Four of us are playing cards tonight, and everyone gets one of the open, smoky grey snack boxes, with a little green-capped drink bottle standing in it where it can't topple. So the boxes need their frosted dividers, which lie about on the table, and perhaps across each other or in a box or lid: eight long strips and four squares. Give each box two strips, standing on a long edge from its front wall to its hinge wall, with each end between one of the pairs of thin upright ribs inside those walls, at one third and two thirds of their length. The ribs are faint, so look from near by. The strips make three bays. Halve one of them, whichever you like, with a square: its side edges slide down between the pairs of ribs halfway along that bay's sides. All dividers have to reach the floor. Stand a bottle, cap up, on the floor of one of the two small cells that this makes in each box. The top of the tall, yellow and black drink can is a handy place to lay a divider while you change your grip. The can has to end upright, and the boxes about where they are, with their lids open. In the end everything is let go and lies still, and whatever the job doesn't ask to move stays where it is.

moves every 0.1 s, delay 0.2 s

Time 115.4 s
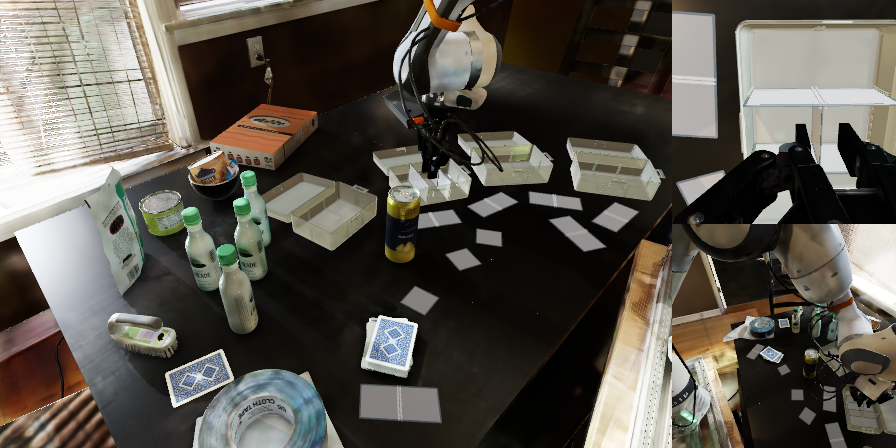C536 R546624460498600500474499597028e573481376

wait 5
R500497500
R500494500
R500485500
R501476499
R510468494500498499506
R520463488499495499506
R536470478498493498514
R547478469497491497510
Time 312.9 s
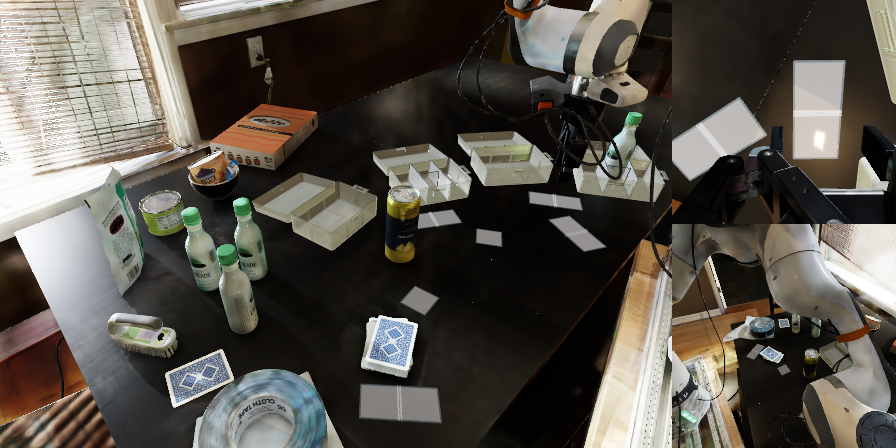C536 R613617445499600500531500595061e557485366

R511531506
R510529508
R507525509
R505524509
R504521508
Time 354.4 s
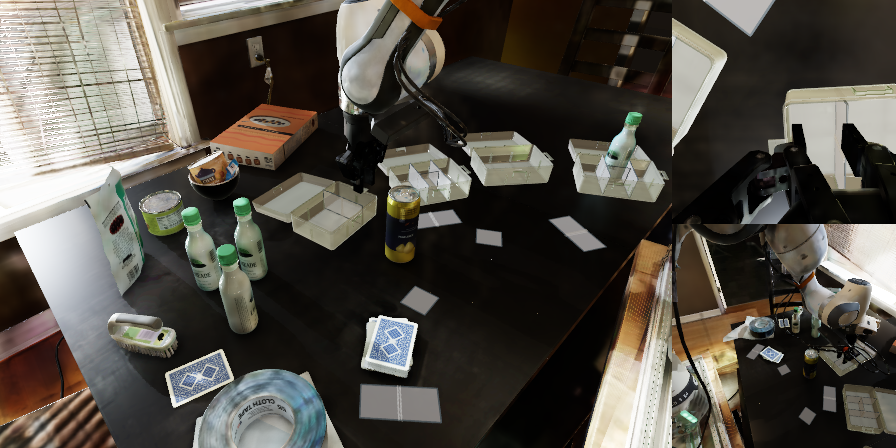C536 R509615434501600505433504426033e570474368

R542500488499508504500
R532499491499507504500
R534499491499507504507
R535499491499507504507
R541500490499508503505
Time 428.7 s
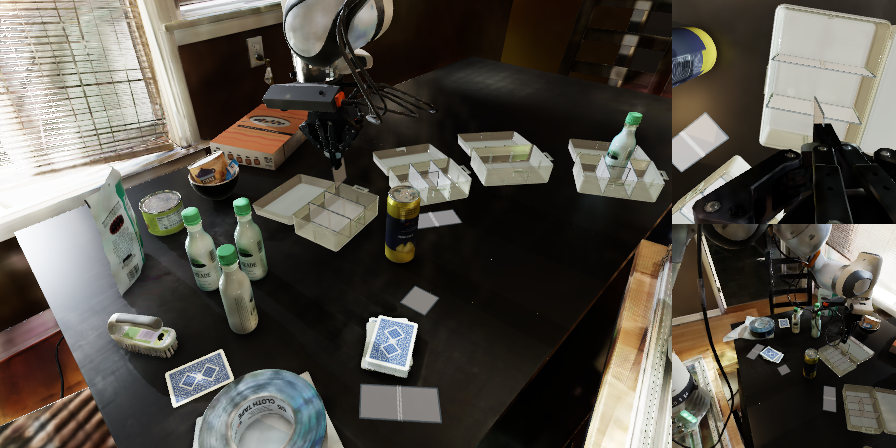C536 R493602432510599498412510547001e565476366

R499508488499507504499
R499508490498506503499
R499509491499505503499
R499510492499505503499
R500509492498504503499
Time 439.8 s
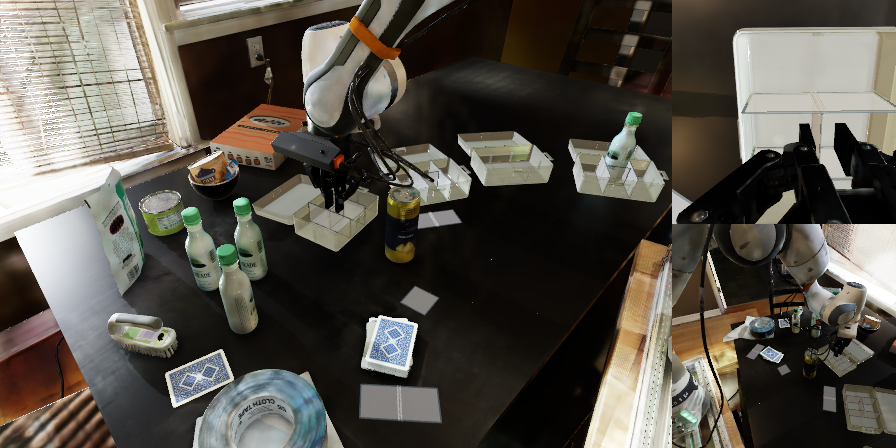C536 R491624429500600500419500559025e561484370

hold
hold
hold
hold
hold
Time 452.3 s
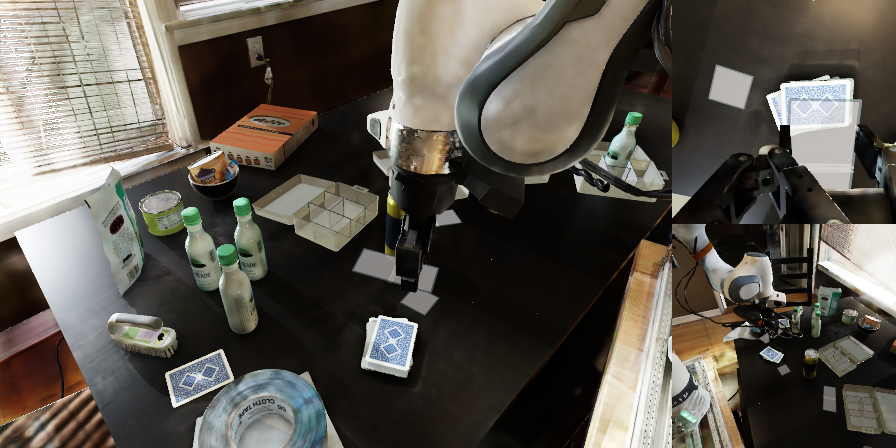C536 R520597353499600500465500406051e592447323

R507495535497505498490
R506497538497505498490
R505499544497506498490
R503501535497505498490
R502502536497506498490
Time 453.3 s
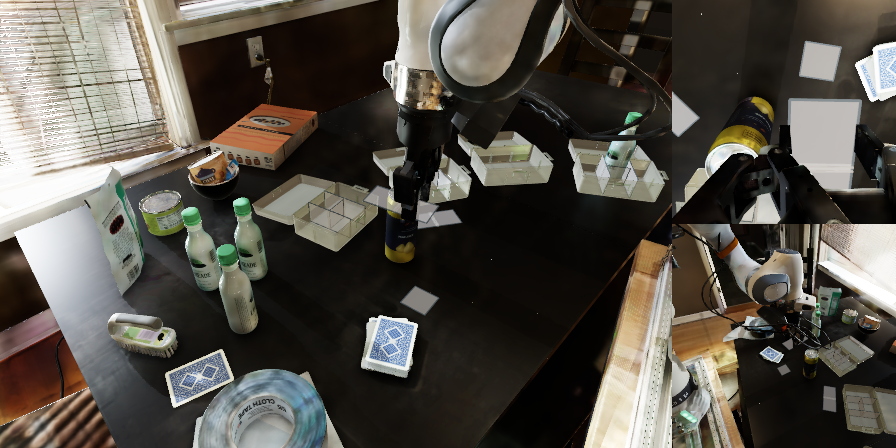C536 R524593383499600503450502414051e593447332

R500511518497505498490
R499510515497504499490
R498509513497504499490
R498507512498503499490
R498506512498503499490
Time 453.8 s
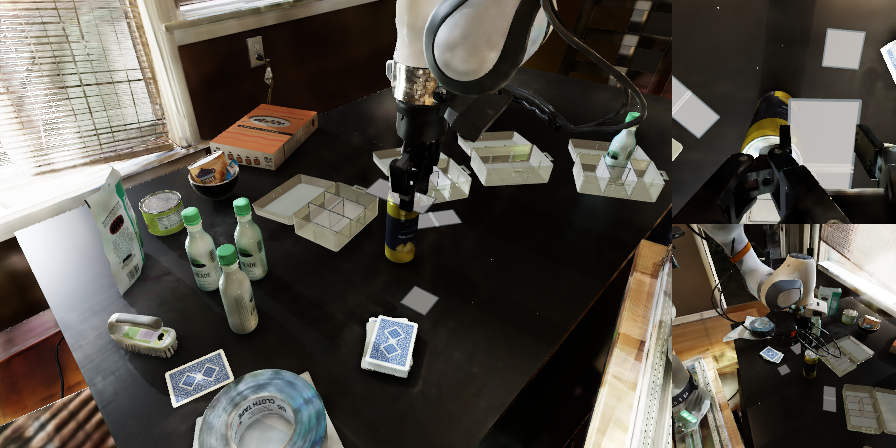C536 R525595391499600501445501417050e592449340

R499506511
R499506511
R499505509498502499490
R499503506
R499502504
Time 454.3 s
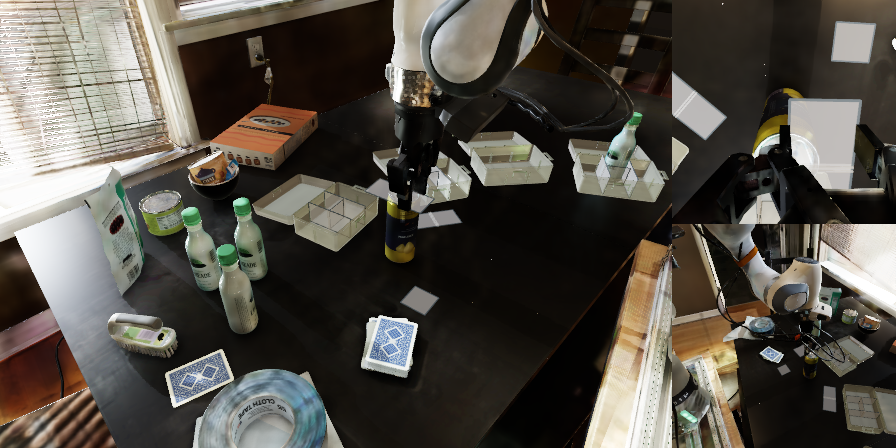C536 R525598394500600501442501418050e591451344

R499501503
R499500502
R500500502
hold
hold
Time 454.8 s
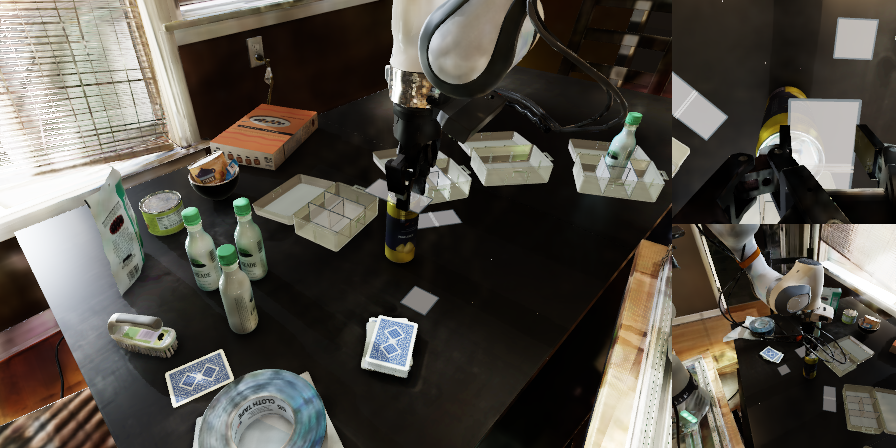C536 R524598396500600500441500419050e591451346

hold
R499499498
R499499498
hold
hold
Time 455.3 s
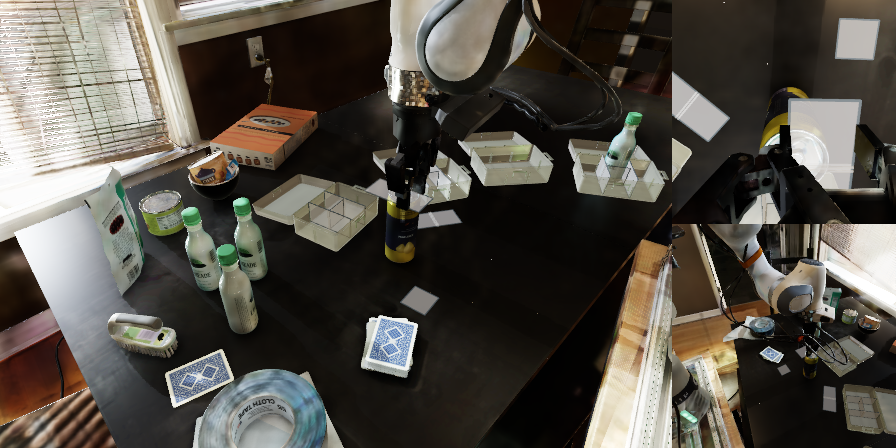C536 R524598396501600499441500419050e591452347

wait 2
R501502500
R501504499
R501504499
R501503499
R500503500501500501518
R500502500501500501518
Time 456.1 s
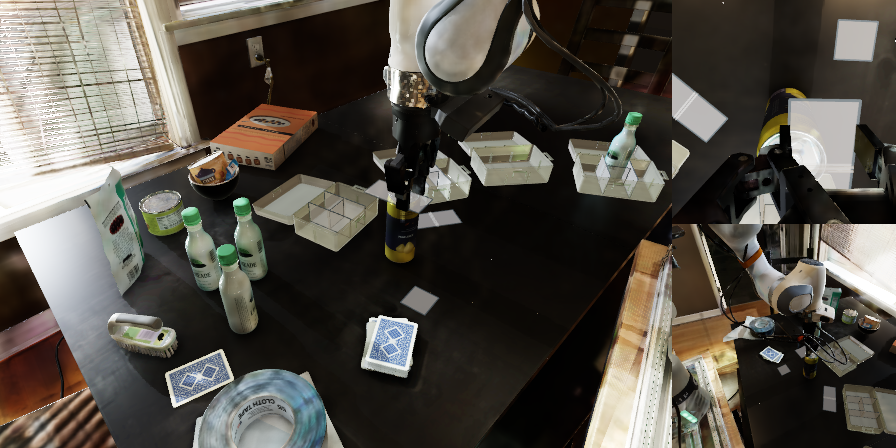C536 R524599396501600499441500419050e591452347

R500502500501500501518
R500501500501500501512
hold
hold
hold
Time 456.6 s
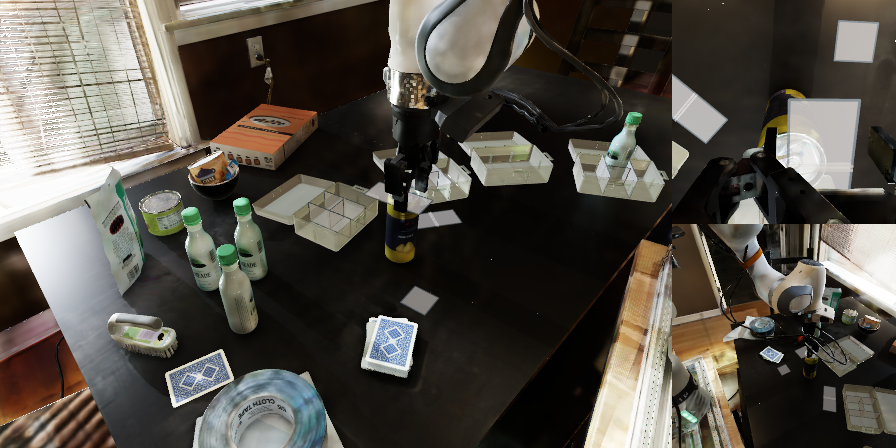C536 R525599396501600499442500419068e591452347

hold
hold
hold
hold
hold
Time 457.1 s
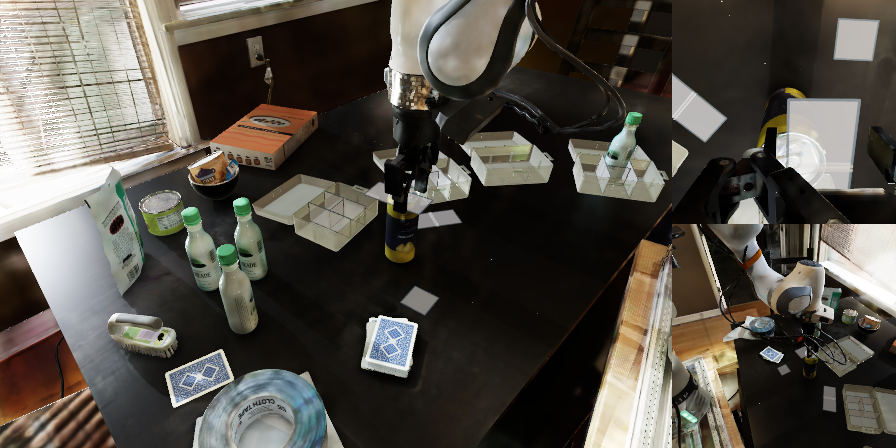C536 R524599396500600500442500419068e591452347

R500492500
R500485500
R499478499
R498471497
R497474492505500494500
R498479488511499489500
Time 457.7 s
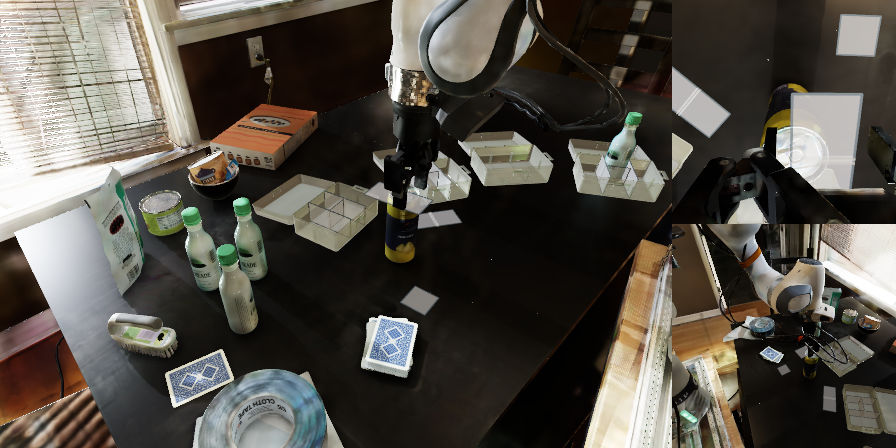C536 R524597397499600501441500419068e591451346

R496485486516500484500
R495489486519501482500
R494490489521501482493
R491490495522502482493
R489490499522502482491
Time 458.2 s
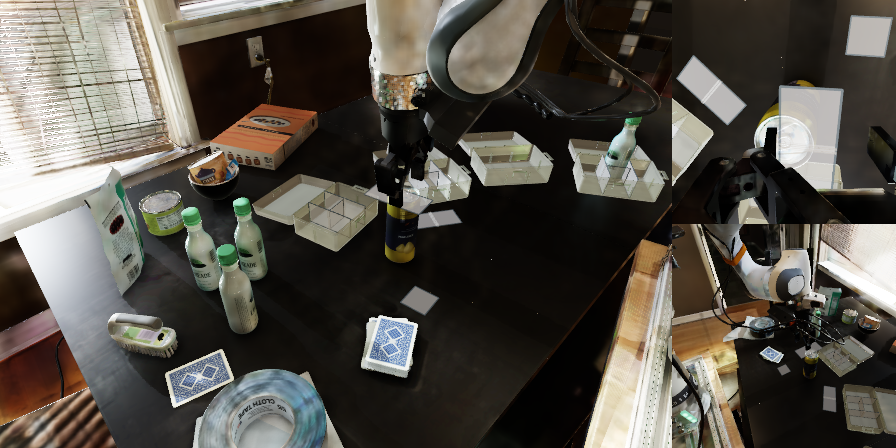C536 R522593393511598518443521420068e590450340

R486492501522502482500
R483495502522503482493
R482497502521503482500
R481500501521503482492
R481502501521503482500
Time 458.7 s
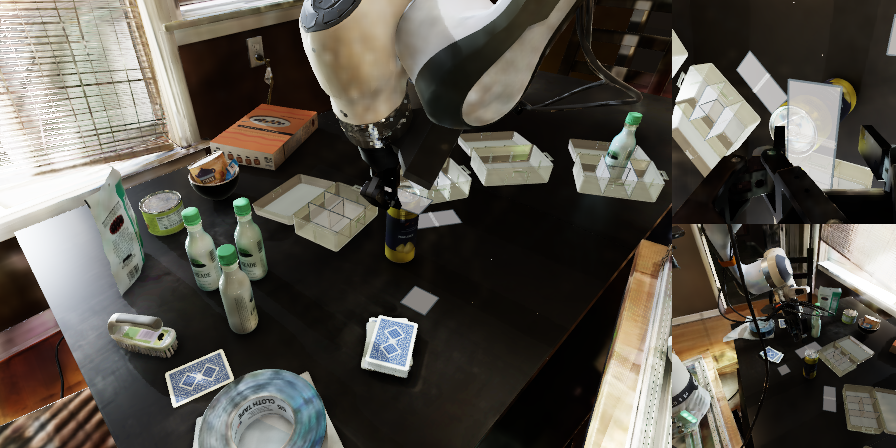C536 R520590391530584545451554432055e583452340

R482504501522503482494
R484507501522503482500
R487510502522503481493
R489511502522503481495
R491512502521503482494
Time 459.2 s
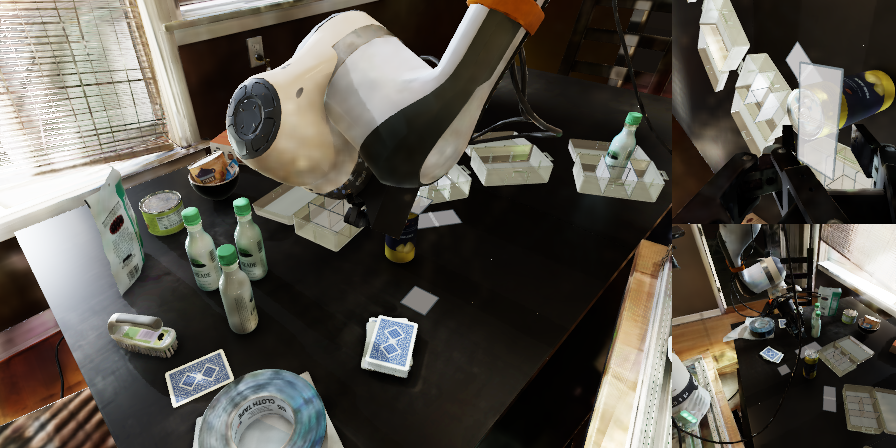C536 R516590391545561566464579451046e568462346

R493511502520503483500
R494508502516504486500
R495507501516504486500
R496505501517504486500
R496503500516503486500
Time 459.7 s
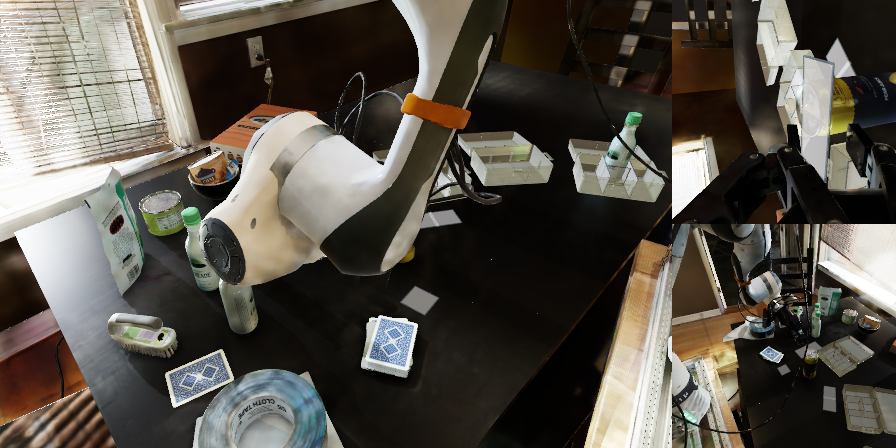C536 R515595391553535577479594472040e551477347

R496502499511503490500
R497500498507503493500
R497496498504504495500
R498493499503504496500
R498492498502503497500
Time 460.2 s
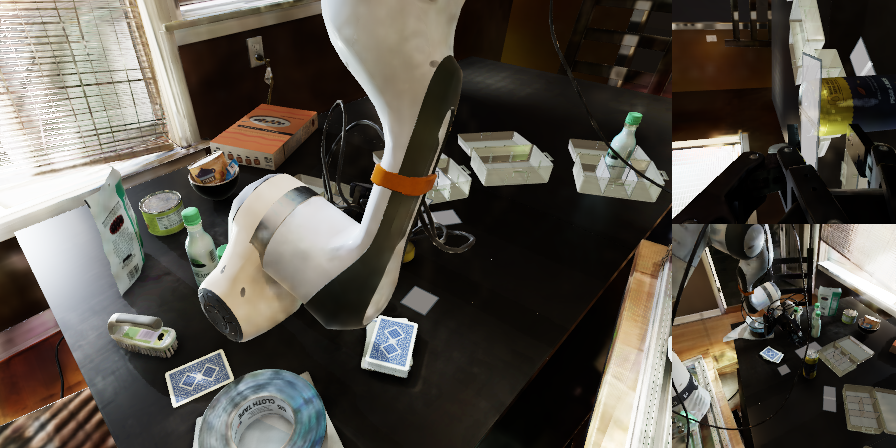C536 R514598392556518581489598485040e543487345

R499493497502503497500
R500496496501502497500
R501498496500502497500
R502500496499502498500
R502501497
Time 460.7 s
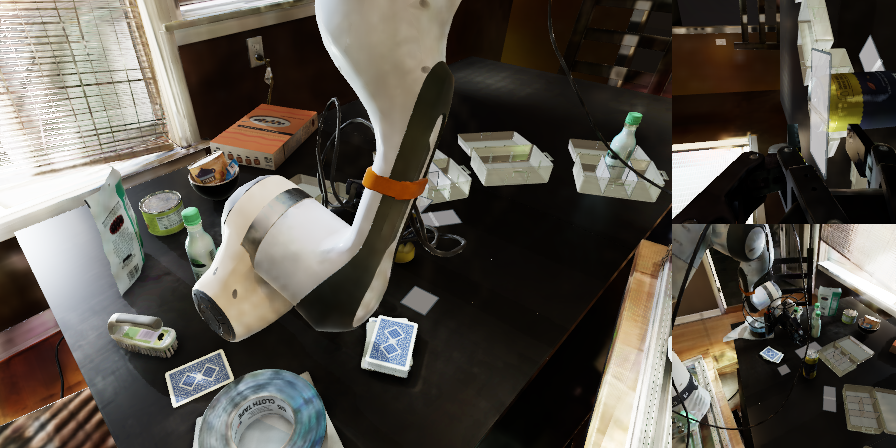C536 R513596392558515580490599489040e542489345

R502500498
hold
hold
hold
hold
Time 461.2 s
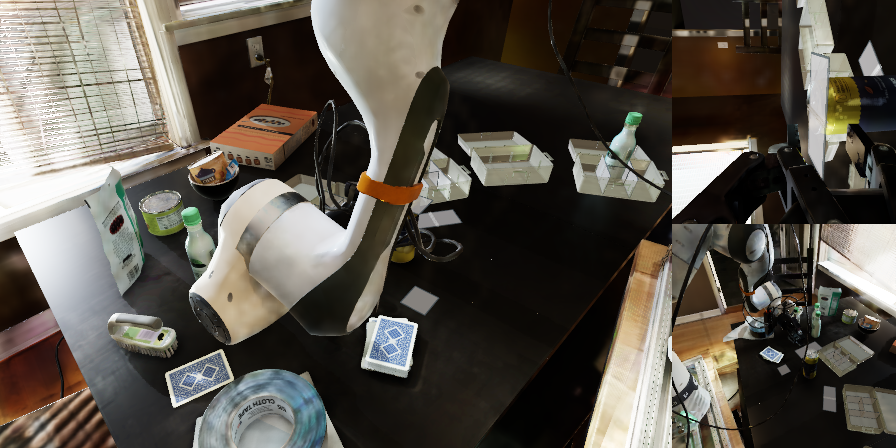C536 R513596391559515579491599488040e541490345

hold
R507500507
R512502514
R515503517
R517504517
R513504513
R508504510498497502500
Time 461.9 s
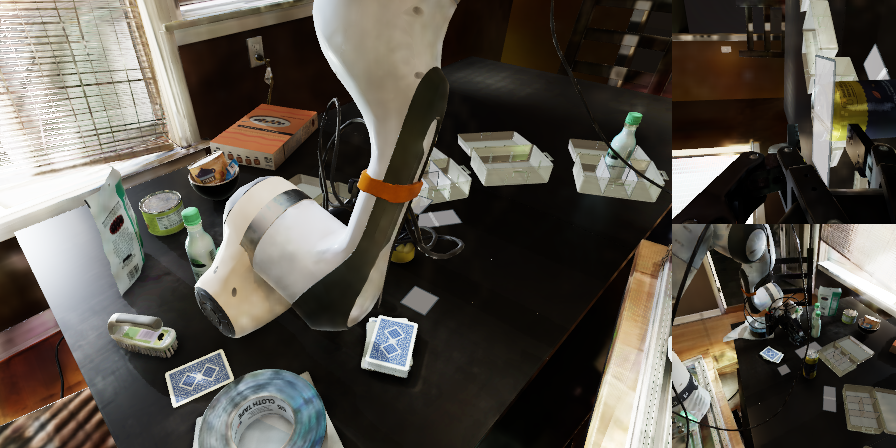C536 R516596394561513578492599490040e541490345

R504504507498496502460
R501503505498496503460
R501503505498496503463
R500503505498496503473
R500503505498496503483
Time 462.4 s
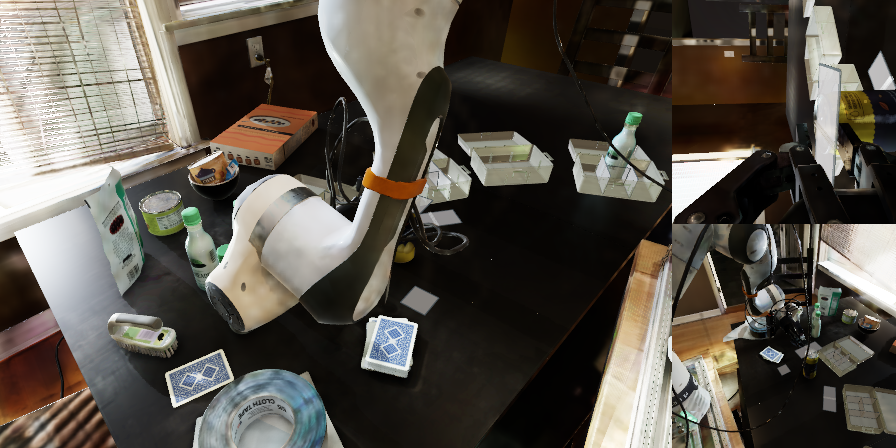C536 R518596396562512577493599490022e542490346

R501501505499496502493
R501501504499497502495
R501502503499498502495
R500502501500499501495
R499502499
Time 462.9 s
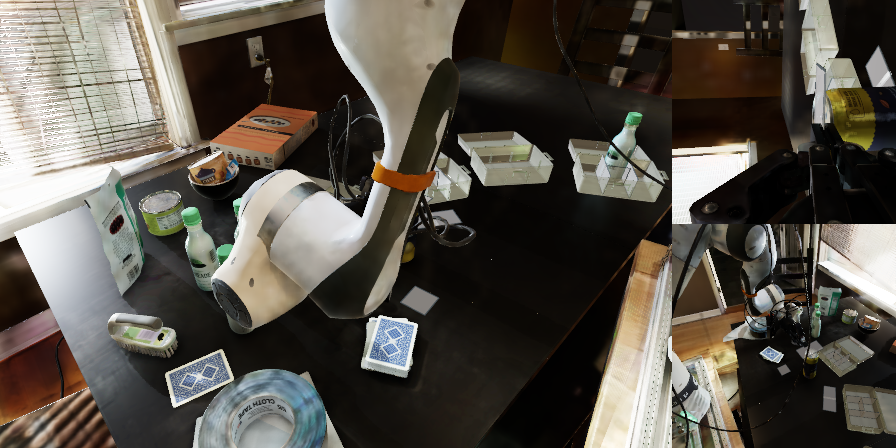C536 R519596397560514579492599488005e543488347

R499502498
R499502498
R499502498
R499496498
R499490498
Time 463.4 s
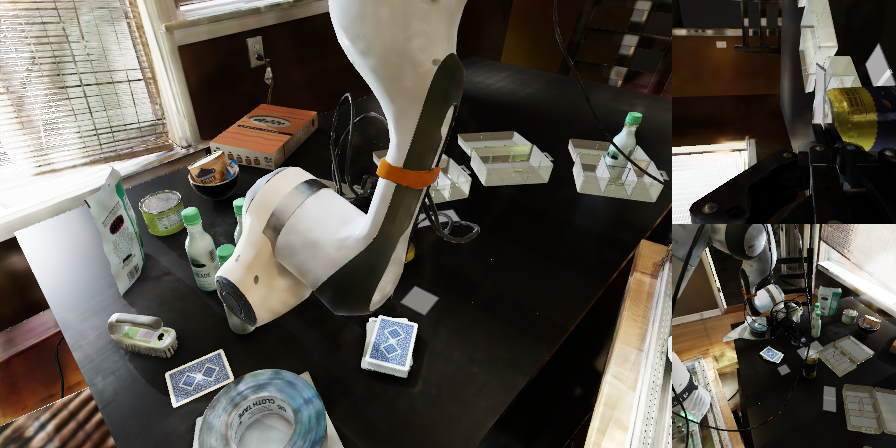C536 R519596397559515579492599488005e544487347

R508483508495502504495
R517476518491504507495
R522474522489504508495
R530475528487505508495
R535478529486505508495
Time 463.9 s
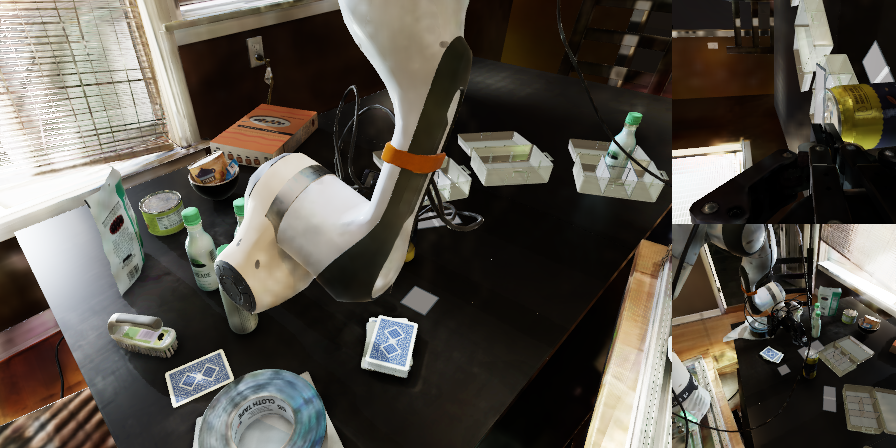C536 R519595400559520578487598485005e547483348

R538482529485505509495
R540484529485505509495
R540485529484505510495
R540486528484505510495
R540487528484505510495
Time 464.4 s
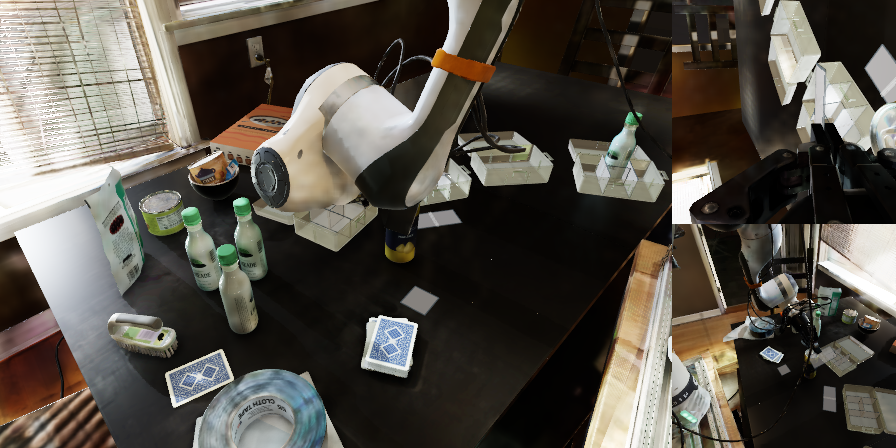C536 R530590413558540571473592471005e562469353

R539488529485505510495
R539489529485505510495
R538490530485505511495
R537492530485505511495
R536492531486505512495
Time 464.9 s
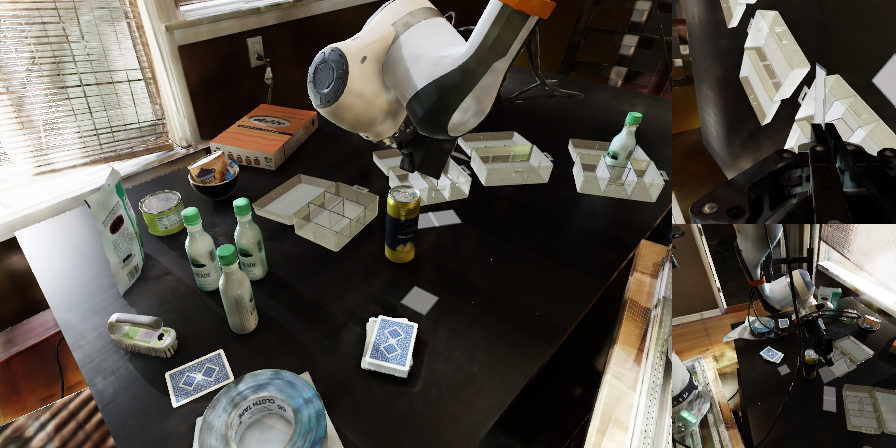C536 R543588426555559559458580458005e578459353

R535494531486505512495
R534495531486505512495
R534496532486505512495
R533498533487504513495
R532500535487504513495
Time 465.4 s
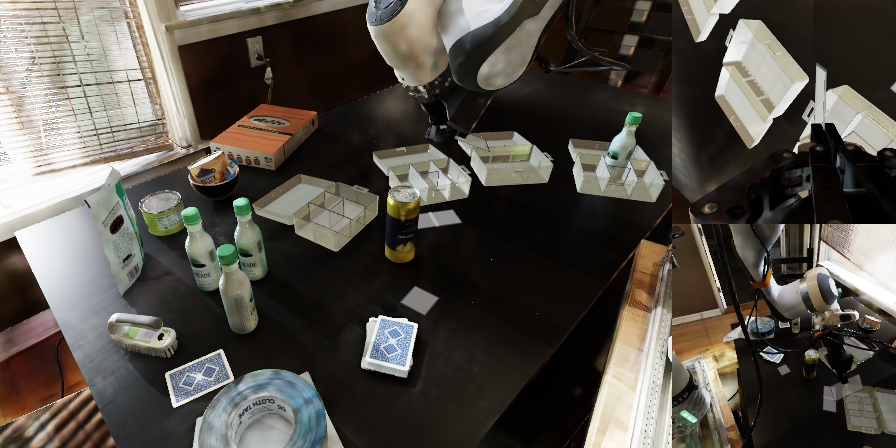C536 R556588439547576545444565449005e589455353

R530501537487504513495
R529504538487504513495
R527507540488504513495
R526512542488503514495
R525517543488503514495
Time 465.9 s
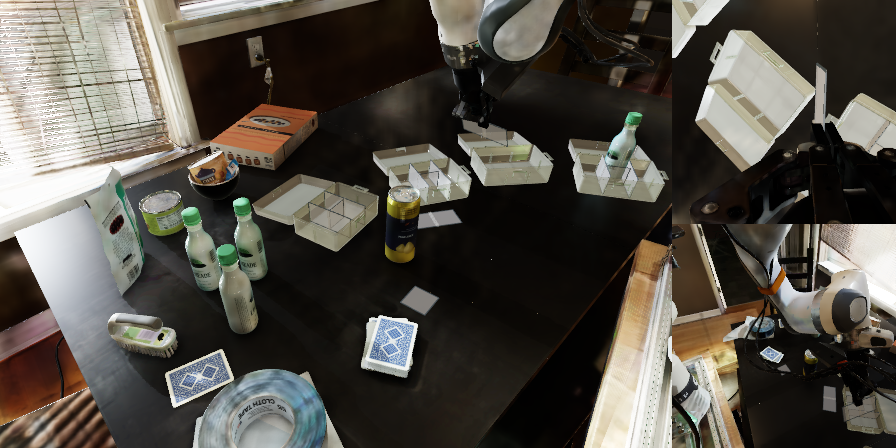C536 R570588450536589530431546444005e597455357

R525521544488503515495
R524523544488503515495
R522526544488503515495
R519526542489503515495
R514525539490502514495
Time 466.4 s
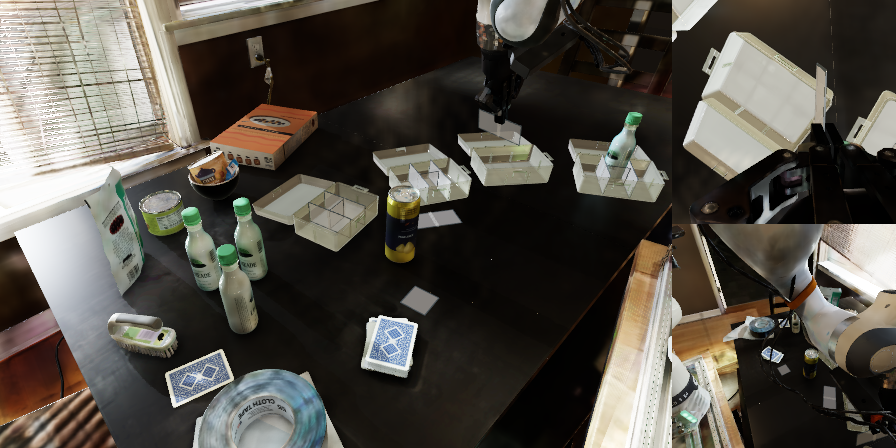C536 R582593462521596516422526444005e603459365

R510522533491502512495
R504522525492501510495
R500521518492500508495
R498519513493500506495
R497516510493500505495e501518518
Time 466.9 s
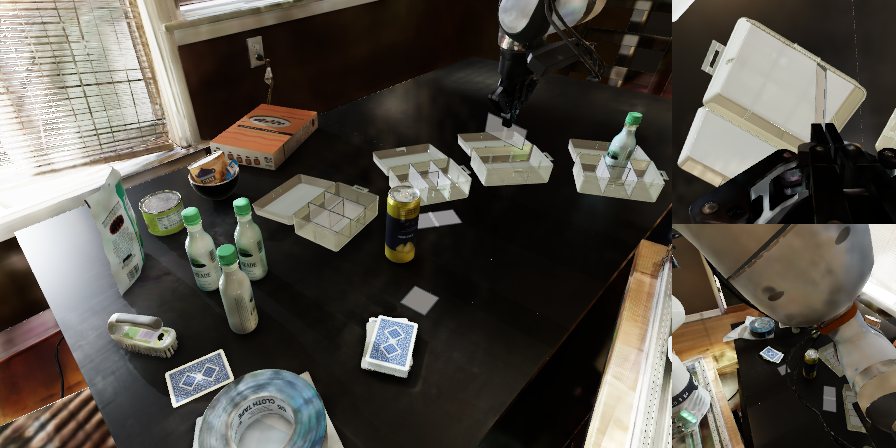C536 R590601473508599508417511446005e610467376

R497513509494500505495
R498511508494499504495
R501511508495499503495
R502511507495499503495
R502511506495499503495
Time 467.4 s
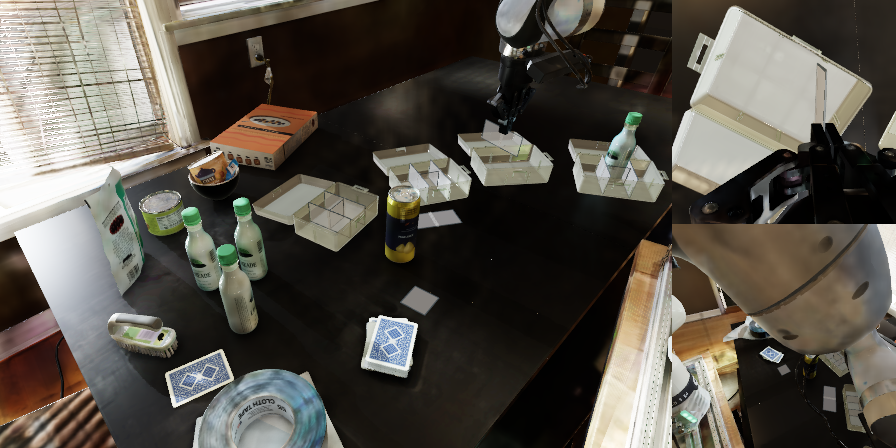C536 R590605475503600505416505446005e612471380

R501508506495499502495
R499505505495499502495
R498503504496499502495
R498502503496499501495
R498502503496499501495
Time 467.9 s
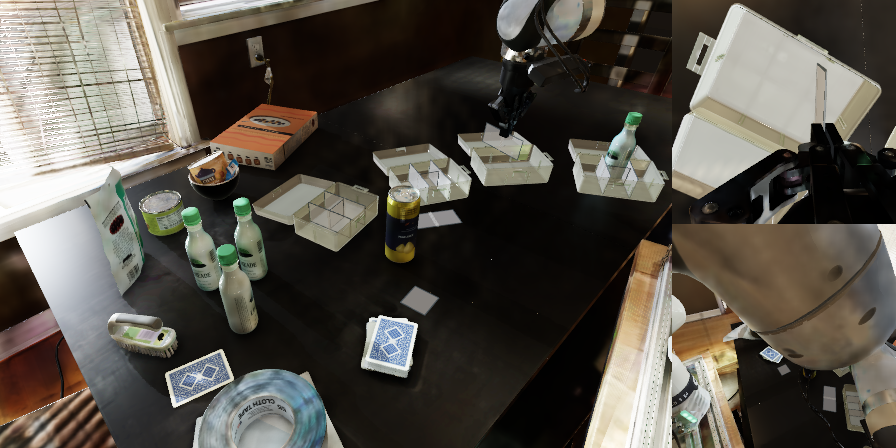C536 R591608476501600503415503447005e613473382

R498502503496499501495
R498502502
R497502501
R497501500
hold
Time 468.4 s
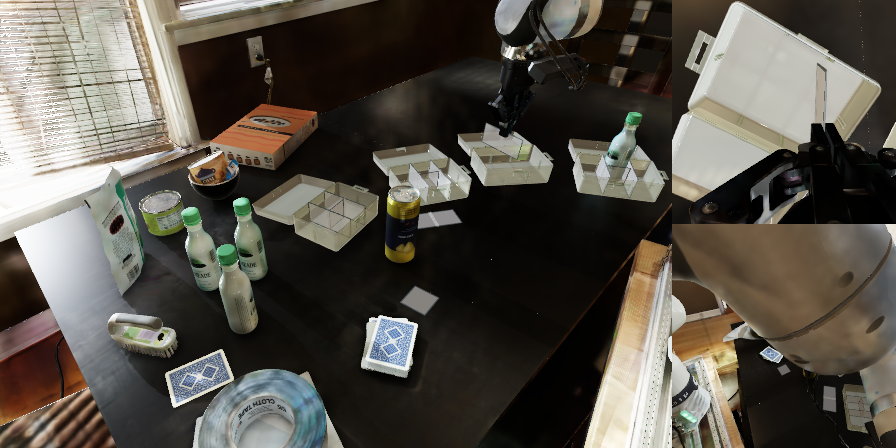C536 R591608477500600500416500446005e613474383

hold
R502499499
R503499499
R503499499
R503499499
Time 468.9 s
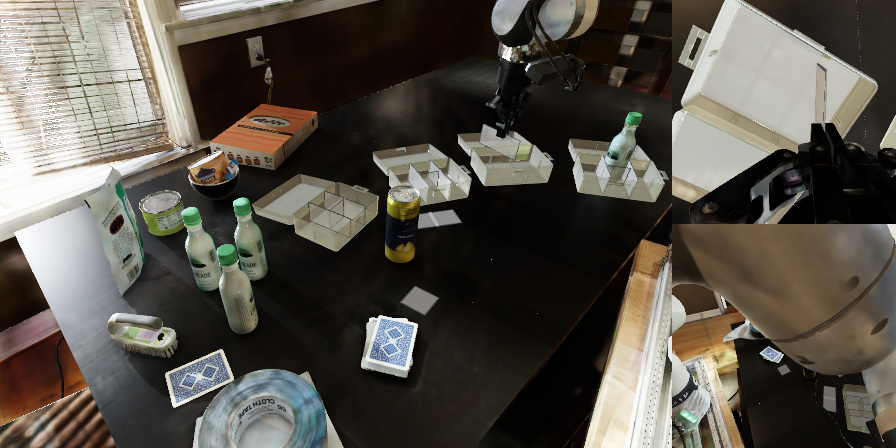C536 R590609477500600499416499445005e613475383

R502499499
R501499499
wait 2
R502501499500500498495
R505503499500500497495
R507505499499500496495
R508506500499499495495
R506508500499499496495
R504510502500499496495
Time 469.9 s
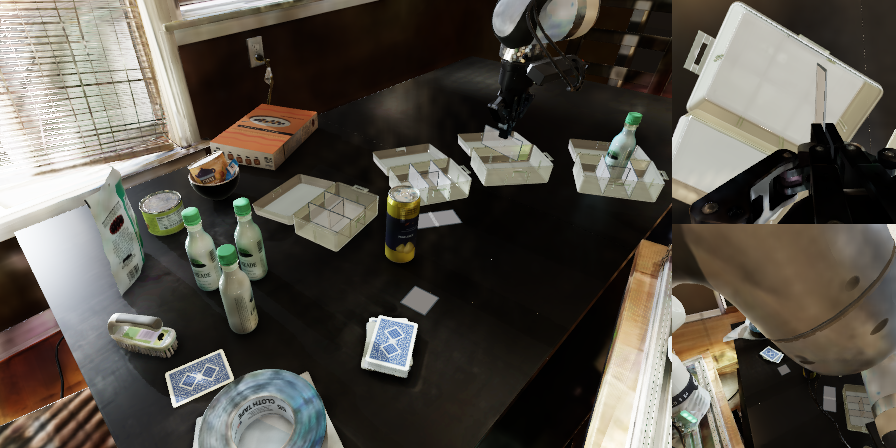C536 R591609477501600499416500446005e612475384

R503512503500500497495
R502514503
R502512504
R502509505
R502507507
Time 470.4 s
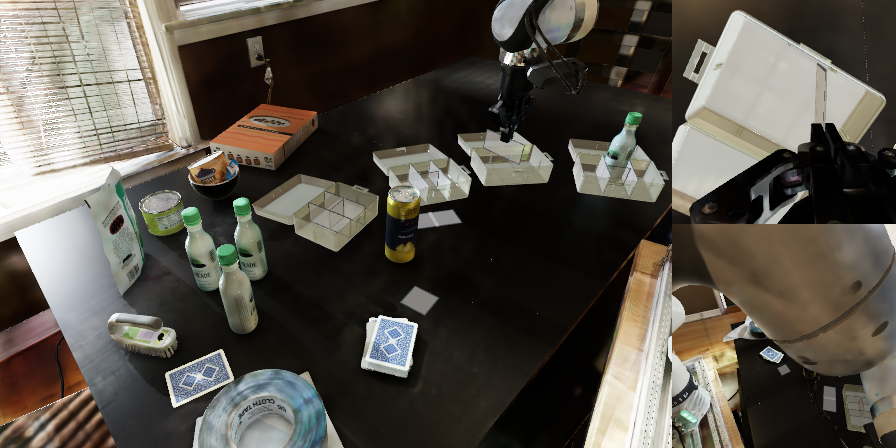C536 R592611475502600497416500445005e612476384

R502505507502500497495
R502505507502500497495
R502505506
R501505505
R500504504
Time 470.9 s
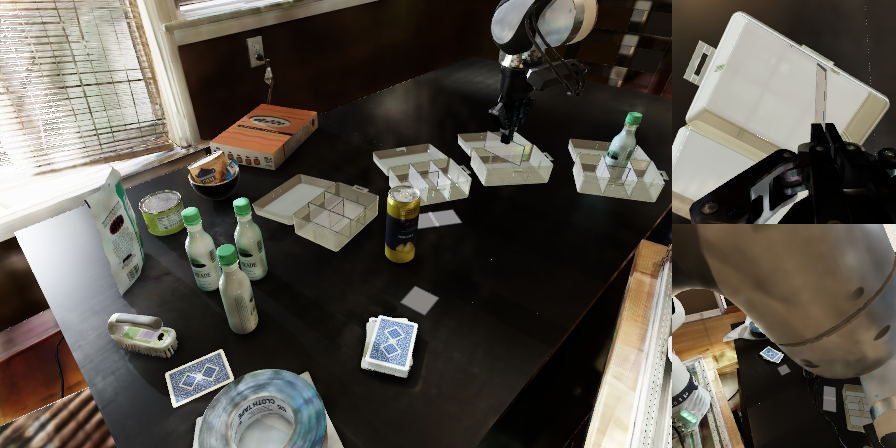C536 R592612476504600497416502445005e611476385

R500503504
R500501503
R500500502
hold
hold
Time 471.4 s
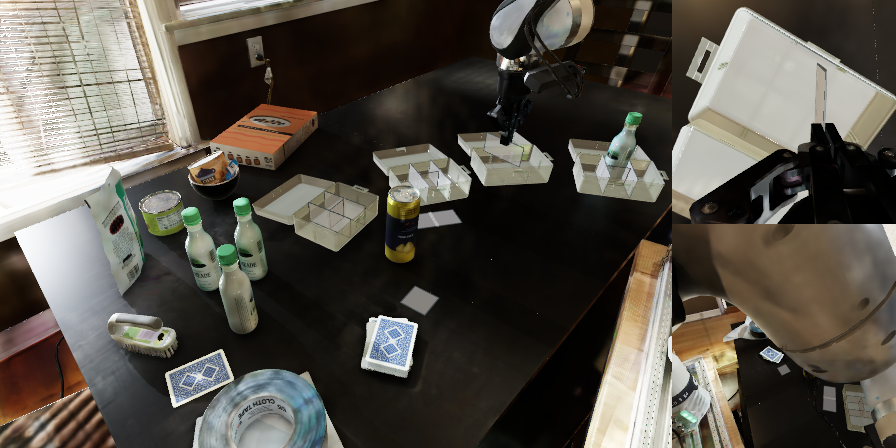C536 R592613477505600498416503446005e611478385

hold
hold
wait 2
R499500498499507500495
R499501497499514500495
R499502497499521501495
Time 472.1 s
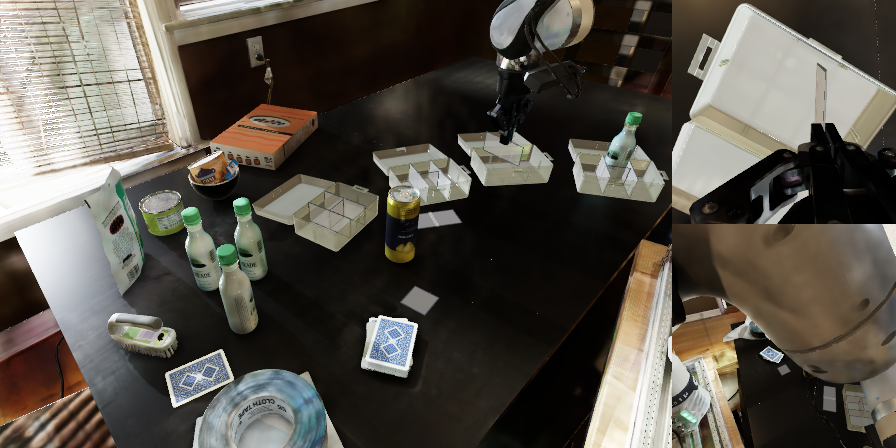C536 R592613477505600499416504446005e611478386

R498502497499524501495
R496502497499525502495
R495501497499526502495
R495501498499527502495
R495501498499527502495
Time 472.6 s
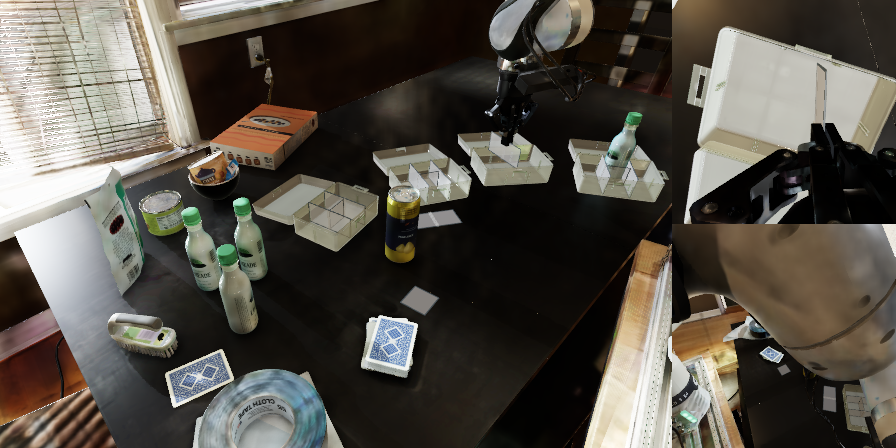C536 R593614477506600498405505468005e610478386

R495501499499519502495
R495500499499512502495
R496499500499506502495
R496499500499504502495
R496499500499503502495
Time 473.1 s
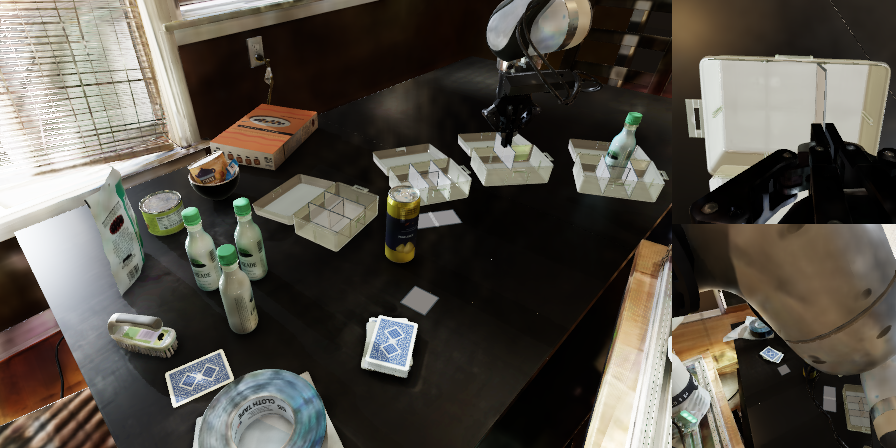C536 R593615476505600497401505491005e608478386

R496499500499502502495
R496499500
R498500499
hold
hold
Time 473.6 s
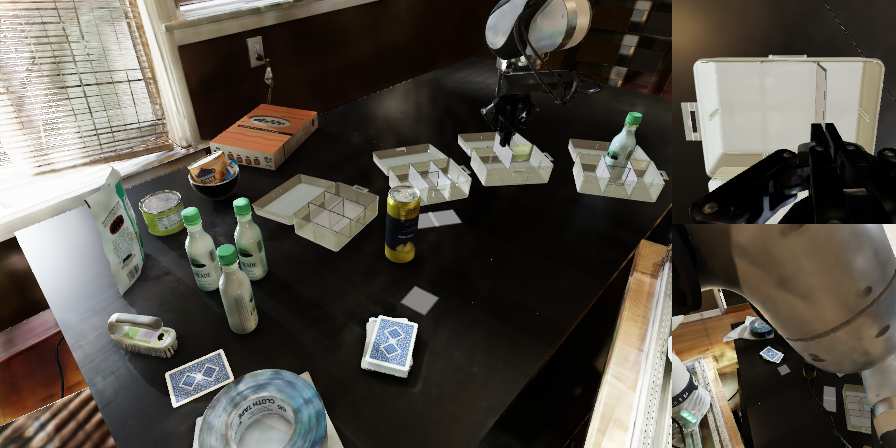C536 R592614477504600497400504494005e608478386

hold
hold
hold
hold
R500501499
hold
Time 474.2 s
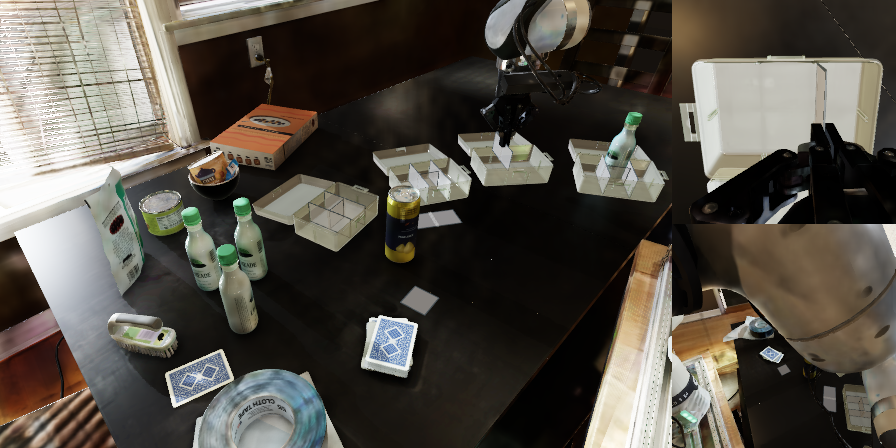C536 R592615476504600497400503494005e608478386

R500502500
R500502500
R500503500
R500503500
R500503500
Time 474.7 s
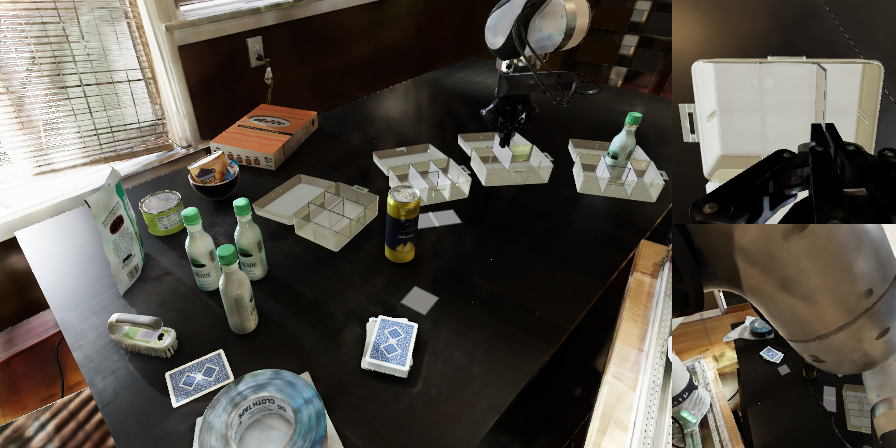C536 R592615476504600496400503494005e608478386

R500502500
R500502500
R500502500
R500503500
R500503501
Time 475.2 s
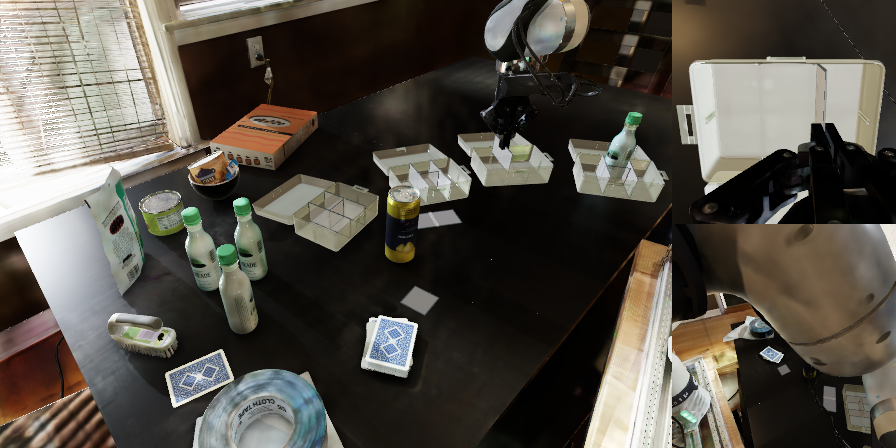C536 R592616476503600496400503494005e608479386

R500504501
R500504501
R500505501
R500505501
R500504502
R500503502
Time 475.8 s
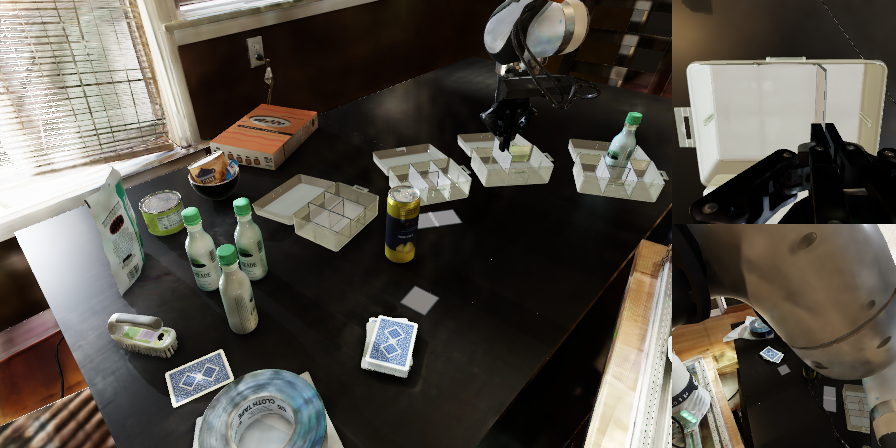C536 R592617476503600495400503494005e608479387

R499502502
R499501502
R499500502
R500500502
R500500502
R500500502
R500500502
hold
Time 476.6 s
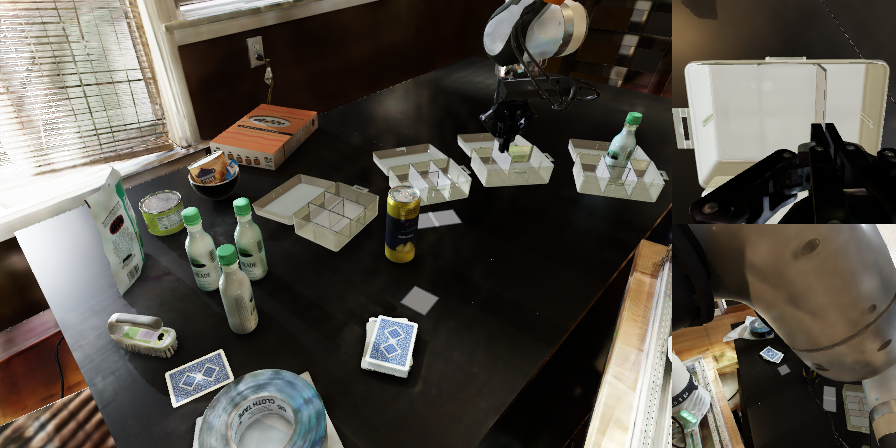C536 R592618476504600495400503494005e608480387

hold
hold
hold
hold
R501504499
